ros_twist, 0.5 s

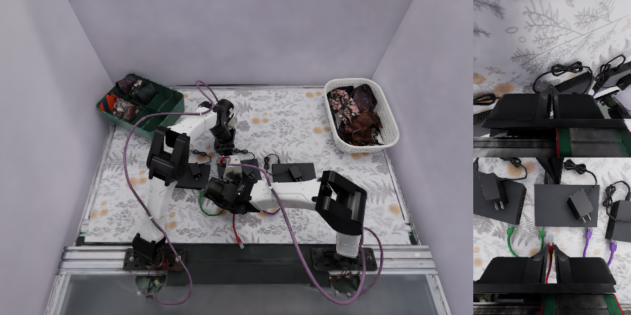R 210 52 58, 69 11 -72, 17 -99 0, 12. L 377 61 17, -3 -31 -95, -11 -94 31, 0. Camera -188 19 950, 52 2 -85, 0 -100 -2

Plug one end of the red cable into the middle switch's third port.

right_twist: {linear: {x: -0.001, y: -0.001, z: -0.001}, angular: {x: 0.00, y: 0.00, z: 0.00}}
right_gripper: {position: 0.000}
left_twist: {linear: {x: 0.000, y: 0.000, z: 0.000}, angular: {x: 0.00, y: 0.00, z: 0.00}}
left_gripper: {position: 0.000}
